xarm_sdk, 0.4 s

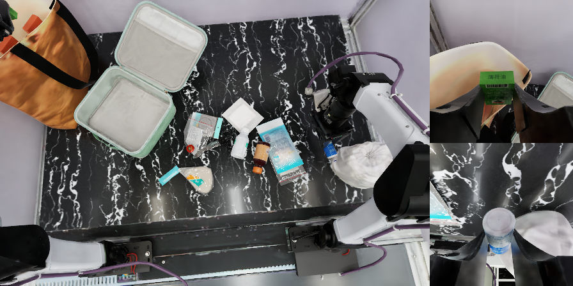R 279 -354 61, -17 -3 -98, 24 -97 -1, 28. L 563 421 376, 99 5 -9, 6 -99 10, 34. Camera 146 3 768, 22 -2 -97, -9 -100 0
right.set_servo_cartesian([279.4, -354.3, 61.1, -179.6, 10.0, 13.9])
right.set_gripper_position(275)
left.set_servo_cartesian([563.0, 421.2, 375.8, 130.3, -82.1, 52.7])
left.set_gripper_position(337)

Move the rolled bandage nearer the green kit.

right.set_servo_cartesian([279.4, -353.3, 59.1, -179.4, 10.2, 13.7])
right.set_gripper_position(0)
left.set_servo_cartesian([614.0, 431.5, 352.9, 112.1, -82.7, 71.3])
left.set_gripper_position(0)
